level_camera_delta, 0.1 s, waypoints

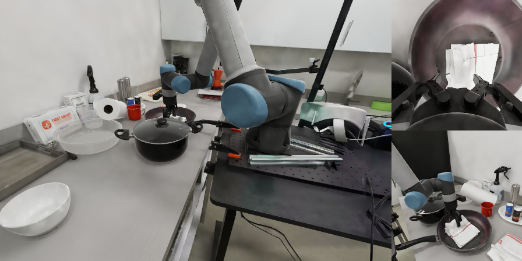R -121 391 880, 4 99 13, 28 -14 95, 85. Camera 444, 3 46 89, 100 -6 0

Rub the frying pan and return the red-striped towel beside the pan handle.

R500502502499500500501
